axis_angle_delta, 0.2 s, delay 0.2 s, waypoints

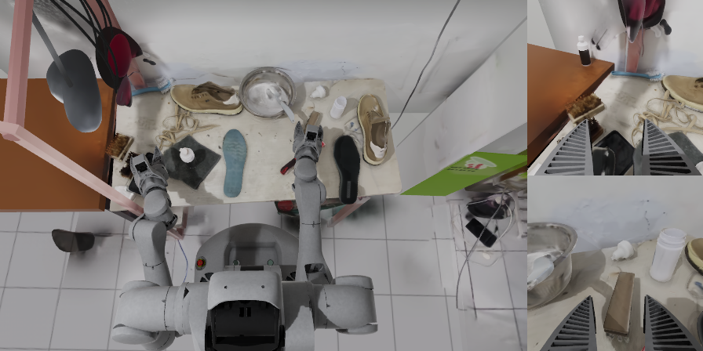R 628 -223 47, 80 -16 -57, -20 -98 0, 74. L 482 371 130, 73 36 -57, 44 -90 0, 79. Camera 44 -24 1302, 29 -2 -96, -1 -100 1

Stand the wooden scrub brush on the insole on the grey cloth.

right position: 0.0 -0.1 -0.6; rotation: -0.84 -0.01 0.55 0.2; gripper: 7.4
left position: 0.0 0.0 0.0; rotation: 0.14 0.36 0.92 0.4; gripper: 8.0
